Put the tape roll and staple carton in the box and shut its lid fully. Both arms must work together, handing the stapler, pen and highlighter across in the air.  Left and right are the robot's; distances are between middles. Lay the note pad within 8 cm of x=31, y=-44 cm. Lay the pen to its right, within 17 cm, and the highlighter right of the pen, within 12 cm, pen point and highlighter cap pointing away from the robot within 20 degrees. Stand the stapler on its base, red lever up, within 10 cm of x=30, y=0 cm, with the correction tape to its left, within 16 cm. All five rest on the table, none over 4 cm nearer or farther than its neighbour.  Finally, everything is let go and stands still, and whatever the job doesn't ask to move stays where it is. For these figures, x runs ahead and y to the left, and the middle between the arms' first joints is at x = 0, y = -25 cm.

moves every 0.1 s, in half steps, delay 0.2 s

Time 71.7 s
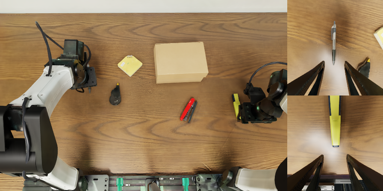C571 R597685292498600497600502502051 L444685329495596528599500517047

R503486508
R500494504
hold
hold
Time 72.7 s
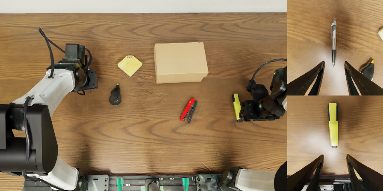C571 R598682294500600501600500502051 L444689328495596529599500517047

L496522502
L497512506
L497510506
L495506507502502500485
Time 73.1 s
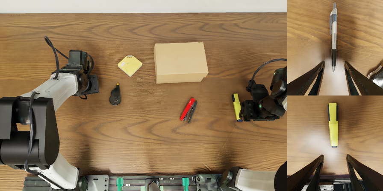C571 R598682294500600501600500502051 L444696327495596527599501517047

L494502505502502500485
L496500502502502500493
hold
hold
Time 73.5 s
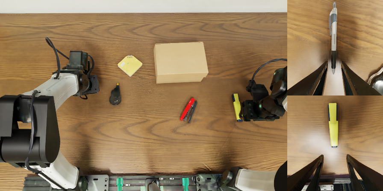C571 R598682294500600501600500502051 L444697327495596528599501517033

hold
L498500500500502500485
L498500500500500498485
L500500500500500498493
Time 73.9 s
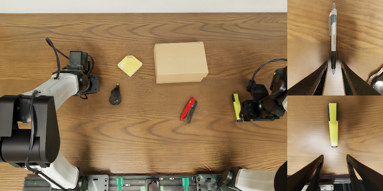C571 R598682294500600501600500502051 L444697328495596528599501516029

hold
hold
hold
L500500500500500498482
L500500500500500498482
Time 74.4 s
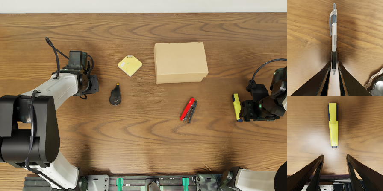C571 R598682294500600501600500502051 L444697328494596528599501516018

L502500500500500498491
L502500500500500500491
L502500500500500500491
L501458512506500499491
L500416524510500499491
L502406516508500499491
L500408516508500501491
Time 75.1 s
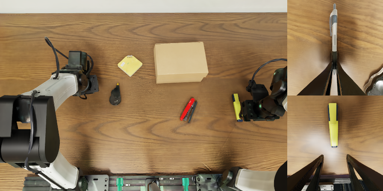C571 R598682294500600501600500502051 L444696326495596526599501516010

L498428518510500501491
L496448524512500503491
L497456526512500503491
L497458526512498503491
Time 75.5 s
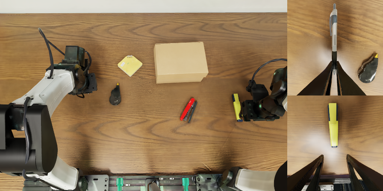C571 R598682294500600501600500502051 L445689324496597523599500515010

L497458526512498503491
L495458529514498503491
L496464522512498503491
L497476512508498501491
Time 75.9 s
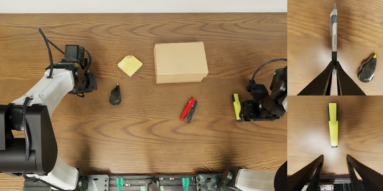C571 R598682294500600501600500502051 L445688325496597524599500515010

L497490506
hold
hold
hold
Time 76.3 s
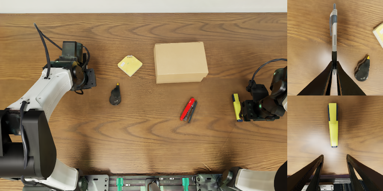C571 R598682294500600501600500502051 L445684328496596529599499515010

hold
L516488494507512509491
L535472489514526517491
L548464481518536522491
L560470472516542525491
L555480467513544527491
L553484465513544529491
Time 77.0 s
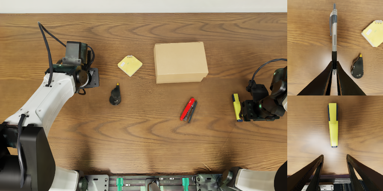C571 R598682294500600501600500502051 L450677328494592539600504505010

L551482467513544531491
L551482467513542533491
L551484467515542533491
L551486467515542533491
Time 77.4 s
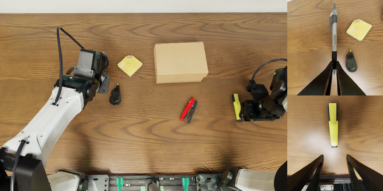C571 R598682294500600501600500502051 L460670325494586551597516484010

L551488465515542533491
L551490467515542533491
R484478504502486504493 L551492465515542535491
R467458507505472508493 L551494465515542535491
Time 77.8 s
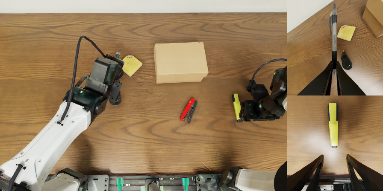C571 R598682294500600501600500502051 L470664322496578563589531467010

R455440514509460511495 L551496465515542535491
R446436521513452513500 L551496467515540535491
R440438522513450515500 L553498467518540536491
R438440520514448517500 L553498467518540536491
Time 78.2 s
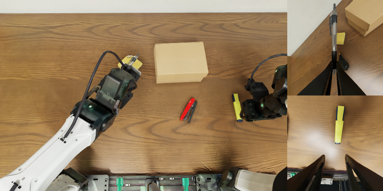C571 R594675293497600501599503513045 L480658318502569572575546453010

R436442522514448517500 L551502465518540536491
R436442520514448517500 L551502465518540536491
R432442521514448517500 L553506465518542536491
R431442519514450517500 L555506467518542538491
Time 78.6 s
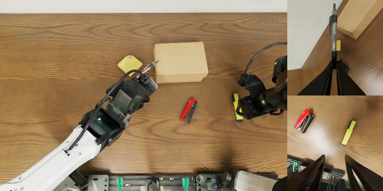C571 R585665295490599504593508536045 L491654314510560579558561446010

R429442519512450517500 L555510467518542538491
R429444519512450517500 L557512464520542538491
R428448521512450519500 L557516464520542538491
R426454519510450519500 L557520466520542540491
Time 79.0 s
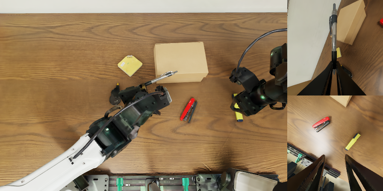C571 R575655298482598506580511558045 L502649311521552583537574444010

R423458517508450519500 L559524468518542540491
R421464518508450519500 L561532470518542542491
R420468520506450520500 L566540474518542542491
R415470518506448520500 L568544475518544542491
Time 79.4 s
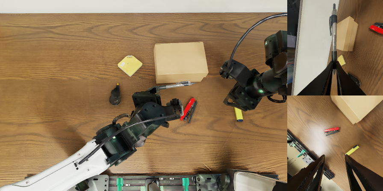C571 R565645300474596507563512577045 L512645307533543584517585450010

R413480518506448518500 L564554492514540539491
R411488517506448518500 L561560506511538535491
R421518510504456516500 L545554504507530527491
R432546507499466514500 L528540495502522520491
